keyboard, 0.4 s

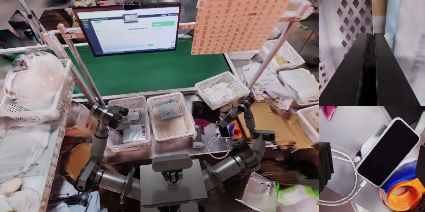R 442 1104 573, -5 98 20, 73 -10 68, 72. L -315 1152 521, -5 100 -8, 99 6 14, 0. Camera 1290, -2 84 55, 100 3 0

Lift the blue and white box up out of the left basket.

L> d18 f6 w2 l2
